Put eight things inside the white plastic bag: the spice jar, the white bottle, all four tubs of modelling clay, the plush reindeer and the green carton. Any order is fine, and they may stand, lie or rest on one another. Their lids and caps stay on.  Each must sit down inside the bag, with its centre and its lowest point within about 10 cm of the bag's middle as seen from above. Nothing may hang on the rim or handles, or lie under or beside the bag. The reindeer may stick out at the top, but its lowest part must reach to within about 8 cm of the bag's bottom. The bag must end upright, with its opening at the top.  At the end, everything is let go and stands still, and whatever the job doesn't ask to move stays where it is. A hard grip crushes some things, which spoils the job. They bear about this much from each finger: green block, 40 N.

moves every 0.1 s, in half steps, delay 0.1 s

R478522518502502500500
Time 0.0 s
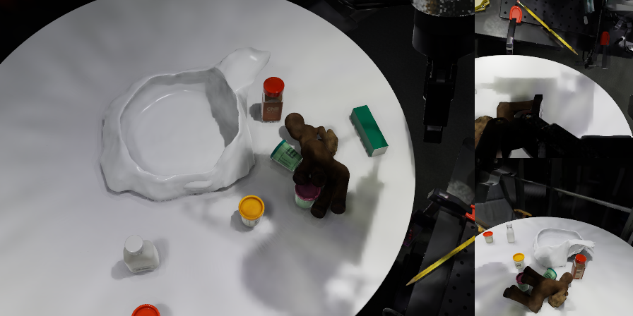C561 R568641339514593466465472410084e651543295

R453544535
R433582553512508503500
R421612562520512502500
R401626577526518502500
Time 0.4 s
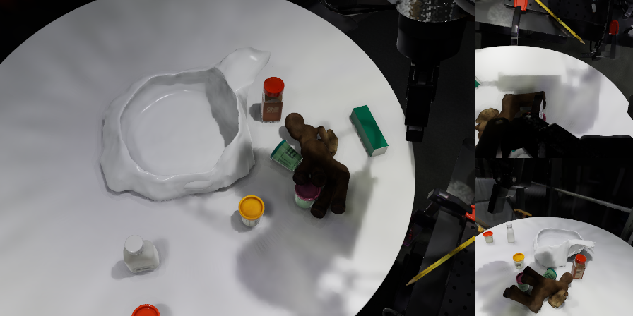C561 R562650345511595471463476410084e644542299

R390630582531522501500
R385630587535522499493
R382630591535522498493
R381628595536522496492
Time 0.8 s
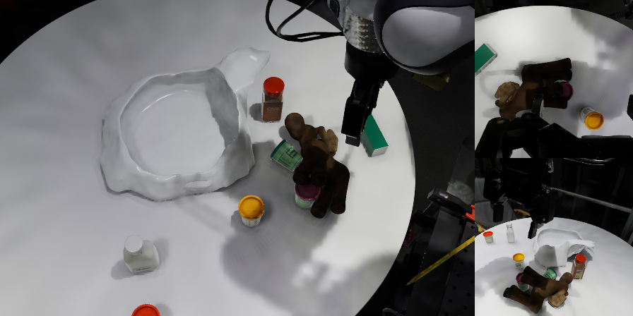C561 R546669357506599485454490412077e626542307

R381630597536522494500
R385628594536522494500
R388626590534522493500
R403618579530518494500
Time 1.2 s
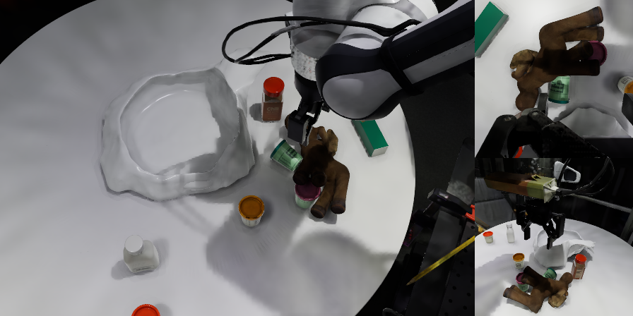C561 R532687369508600502444506417075e604548315

R417610570526516495500
R450592552519512496500
R477574538513508497500
R490544526509504498500
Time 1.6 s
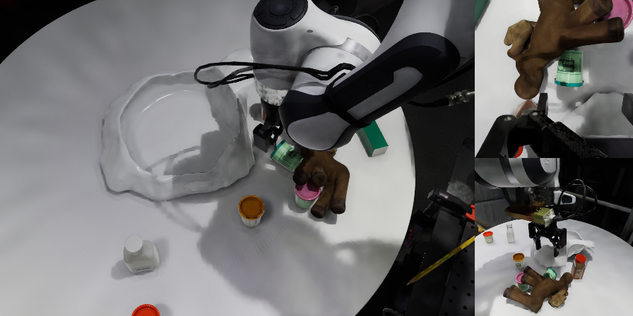C561 R524703375511599511439515422075e589557321

R494518519506502499500
R493502515506500501500
R491494512
R492494510
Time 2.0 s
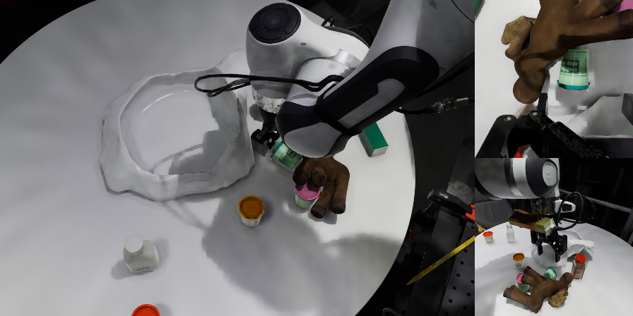C561 R524706376511599512439516423075e586559322

R494494509
R494496507
R497498503
hold
